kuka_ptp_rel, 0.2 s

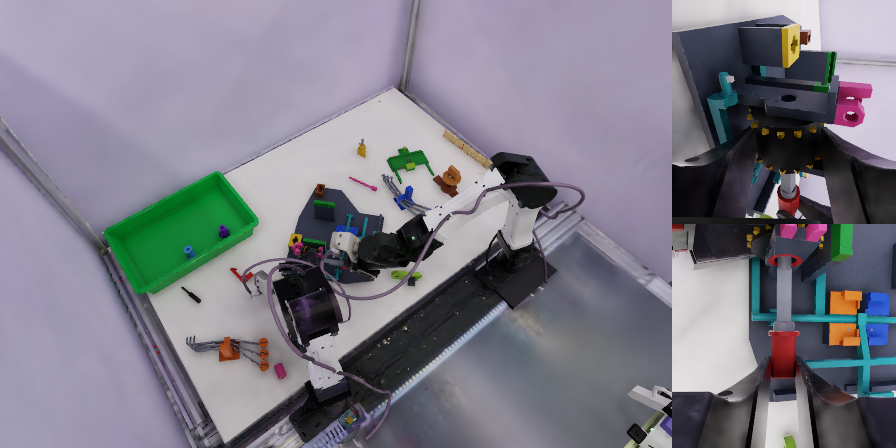R joints 68 103 62 -8 28 9, 229 63 73, 64 36 -68, 66 -72 23, 20. L joints -16 102 9 76 13 -80, 312 145 65, 84 -46 -28, 20 -22 95, 56. Camera -167 411 1055, 45 -33 -83, -60 -80 0

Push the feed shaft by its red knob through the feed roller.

R: PTP_REL {A1 -0.21, A2 0.26, A3 0.06, A4 0.37, A5 -0.15, A6 -0.15}
R: GRIP(0.0)
L: PTP_REL {A1 0.00, A2 -0.12, A3 0.00, A4 -0.07, A5 0.00, A6 0.00}
L: GRIP(15.2)
